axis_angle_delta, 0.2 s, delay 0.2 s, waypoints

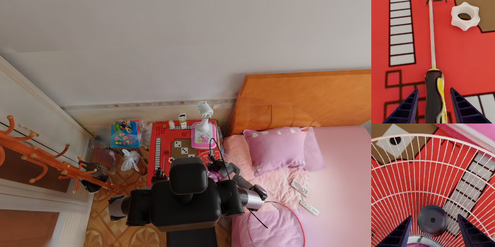R 324 -243 59, 49 31 -82, 53 -85 0, 64. L 274 186 38, 68 -9 -73, -14 -99 -1, 45. Camera -95 -12 1511, 51 -3 -86, -9 -100 -2

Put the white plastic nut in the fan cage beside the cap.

right position: -2.4 -5.4 6.3; rotation: -0.59 -0.57 0.57 0.4; gripper: 6.4
left position: 7.1 -5.0 2.7; rotation: 0.12 0.82 -0.56 8.5; gripper: 6.5
